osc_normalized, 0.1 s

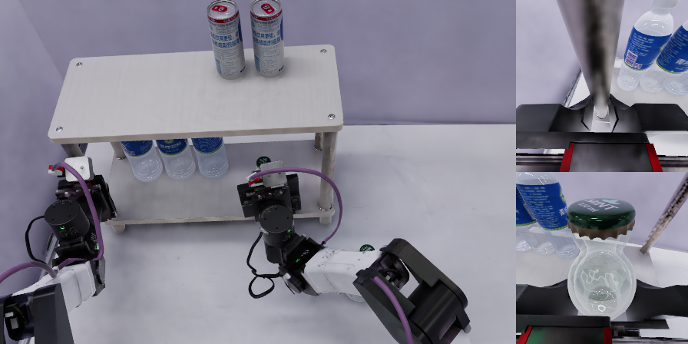R 470 68 124, 98 22 -5, 22 -98 4, 58. L 437 409 155, 97 18 -16, 18 -98 0, 24. Camera -122 -5 994, 58 9 -81, 5 -100 -7

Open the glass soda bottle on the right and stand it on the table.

[-0.130, -0.050, 0.000, -0.053, 0.118, -0.016, 0.60, 0.000, -0.005, -0.002, 0.000, 0.000, 0.000, 1.00]
